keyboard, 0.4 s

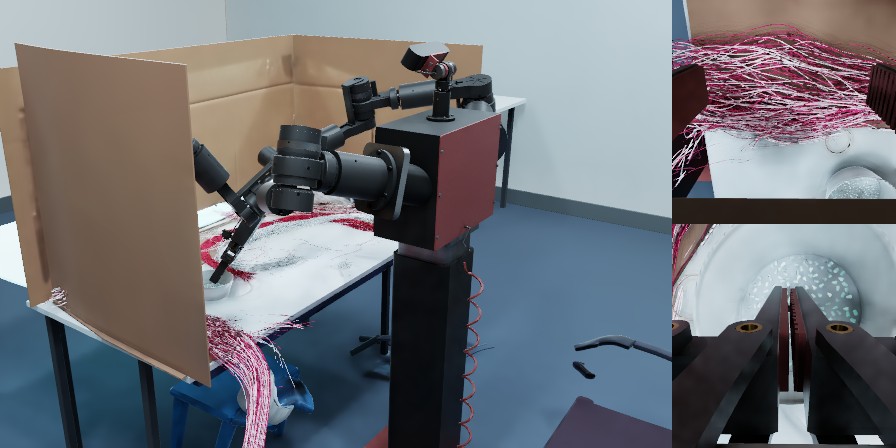R -336 796 1749, -55 82 -18, 4 24 97, 2. L -388 655 1479, -1 100 -3, -82 1 58, 86. Camera 848, 0 34 94, 100 0 0

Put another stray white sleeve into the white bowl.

R> d5 r14 w5 z20
